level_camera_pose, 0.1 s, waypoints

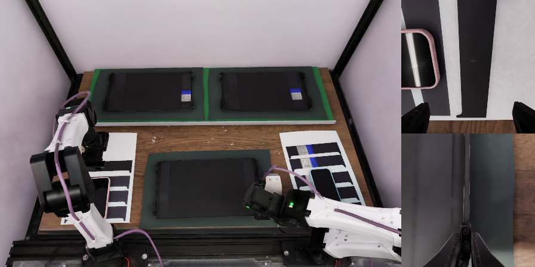R 193 896 304, -4 89 45, 100 3 3, 9. L -346 875 459, 0 100 0, -4 0 100, 71. Camera 953, -1 84 54, 100 1 0
R548724326496589545600503503009 L414719365500600500496500600071

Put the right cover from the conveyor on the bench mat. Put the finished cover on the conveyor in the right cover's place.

R549723328498587549600501501000 L414719365501600498496502600071
